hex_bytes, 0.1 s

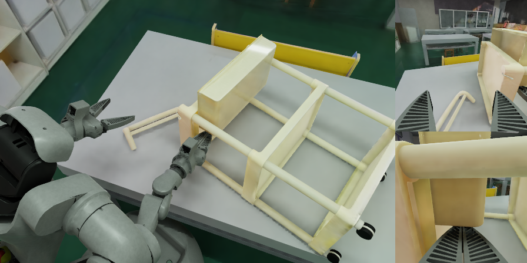R 44 1036 696, 49 23 84, 86 1 -51, 0. L -288 893 703, 59 37 72, 78 -2 -63, 119. Camera 1243, 0 83 56, 100 0 0

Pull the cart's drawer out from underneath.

7D9800752800800800FFF800800800800800800022
